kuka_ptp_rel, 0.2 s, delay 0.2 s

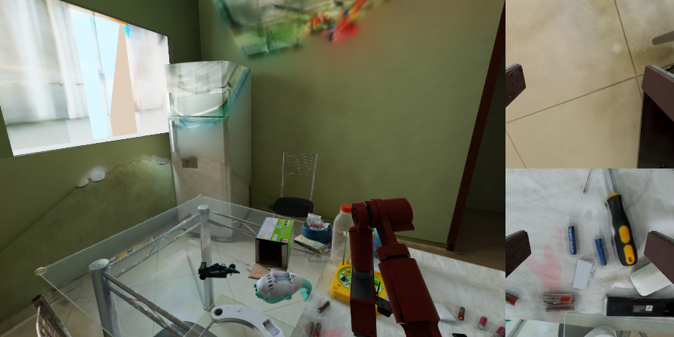R joints 165 -107 -80 -54 -28 130 109, 521 -247 98, -5 -14 -99, -92 40 -1, 94. L joints -55 -82 105 -80 12 32 -26, 196 435 -409, 25 0 -97, 0 -100 0, 94. Torso joints 562. Base. Head 0 15. Camera 95 1 612, 96 2 -26, 2 -100 0

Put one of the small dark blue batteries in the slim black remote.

SET_base({forward 2.4, left -1.7, turn_left 0.26})
